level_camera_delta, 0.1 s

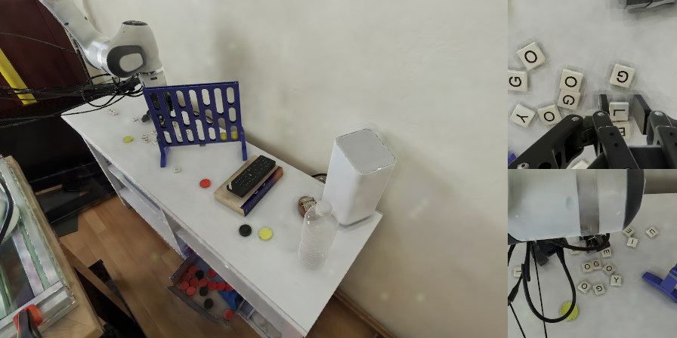R -347 554 826, 0 100 0, 31 0 95, 30. Camera 569, -2 70 72, 100 3 0

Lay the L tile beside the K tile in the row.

R501501503500501500501
